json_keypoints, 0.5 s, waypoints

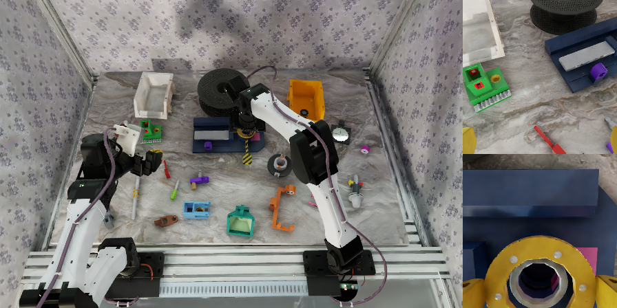R 443 -51 61, 26 1 -97, 2 -100 -1, 65. L 290 252 196, 78 -34 -53, -40 -92 0, 80. Camera -161 -6 947, 49 1 -87, -1 -100 -1
{"right": {"points": [412.0, -52.2, 177.4, 441.8, -8.3, 61.7, 443.7, -93.6, 61.2]}, "left": {"points": [196.8, 292.3, 259.4, 270.2, 205.8, 195.9, 310.1, 297.7, 195.9]}}

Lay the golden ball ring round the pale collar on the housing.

{"right": {"points": [406.8, -50.1, 170.9, 434.9, -12.0, 54.7, 437.0, -84.7, 54.2]}, "left": {"points": [196.7, 292.3, 259.4, 270.3, 206.1, 195.9, 310.0, 297.4, 196.0]}}
